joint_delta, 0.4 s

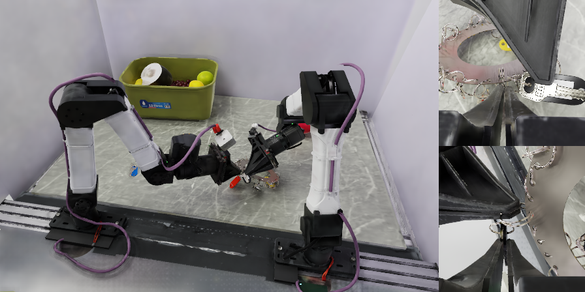R joints 13 114 68 -71 -61 -26, 198 -113 96, -42 80 -44, 15 -41 -90, 4. L joints -66 102 30 60 -10 -2, 204 -82 89, 56 -81 -20, -82 -57 1, 3. Camera -452 -143 705, 77 14 -62, 17 -98 0

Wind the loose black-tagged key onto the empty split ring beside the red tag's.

R503499499505494512496 L500500500500500500497
